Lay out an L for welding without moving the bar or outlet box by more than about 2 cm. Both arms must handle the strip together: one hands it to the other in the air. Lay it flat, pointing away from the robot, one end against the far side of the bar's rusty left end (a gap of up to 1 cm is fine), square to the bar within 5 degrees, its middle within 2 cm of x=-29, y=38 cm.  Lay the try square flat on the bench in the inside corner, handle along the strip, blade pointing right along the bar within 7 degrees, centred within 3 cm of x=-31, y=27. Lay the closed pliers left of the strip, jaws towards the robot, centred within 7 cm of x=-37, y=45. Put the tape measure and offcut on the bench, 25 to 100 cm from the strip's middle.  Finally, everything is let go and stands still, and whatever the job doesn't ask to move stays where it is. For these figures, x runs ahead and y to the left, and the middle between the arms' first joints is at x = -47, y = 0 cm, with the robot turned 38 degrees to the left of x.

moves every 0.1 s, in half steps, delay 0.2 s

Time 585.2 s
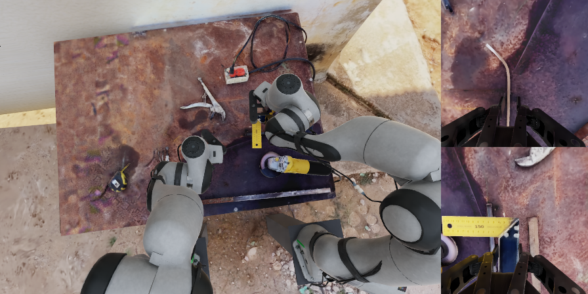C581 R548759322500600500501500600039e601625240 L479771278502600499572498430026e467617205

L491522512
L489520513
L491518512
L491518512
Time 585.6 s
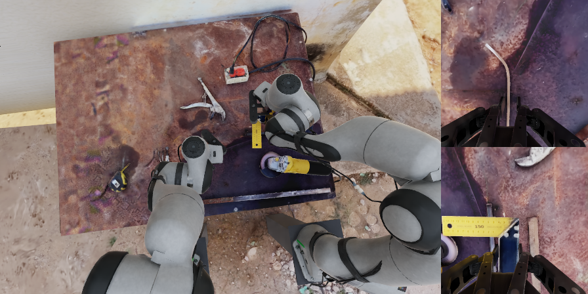C581 R548759322500600500501500600039e601625240 L479772278502600499572498430026e467617205

L492518514
L493516511
L493512509
L499506505
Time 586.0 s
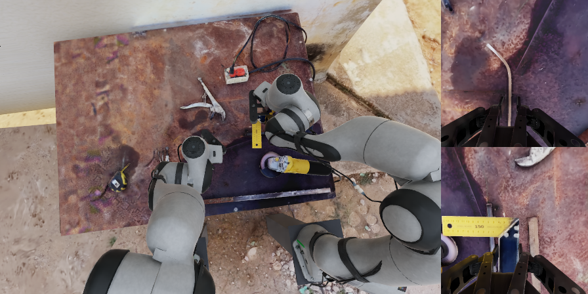C581 R548759322500600500501500600039e601625240 L478773279501600499572499430026e468617206

L499502503
hold
L501496497
L501496497
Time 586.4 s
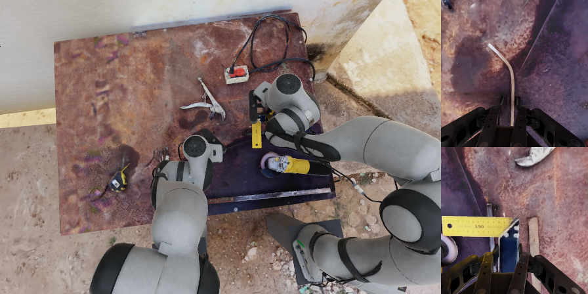C581 R548759322500600500501500600039e601625240 L478775280499600500572500430026e470619208

L501496497
L501496497
L501496497
L501496497
L501496497
L501496497
L501496497502500499473
L501496497502500499473
L501496497502500499474
L501496495499500498490
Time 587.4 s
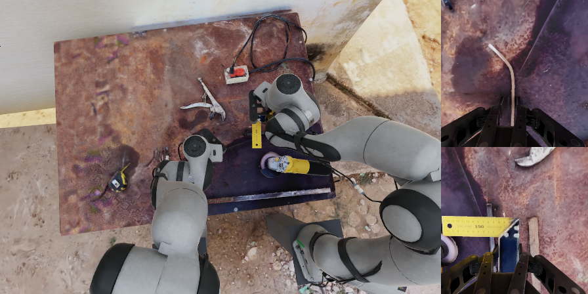C581 R548759322500600500501500600039e601625240 L478775280499600500572500430018e470619208

L501498495499500498495
L501496495499500498495
L501496495499500498495
L501496495
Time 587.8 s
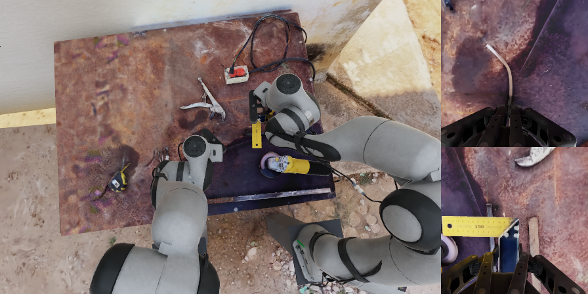C581 R548759322500600500501500600039e601625240 L478775280500600500572500430004e469619208

L501496497
hold
hold
L494472506
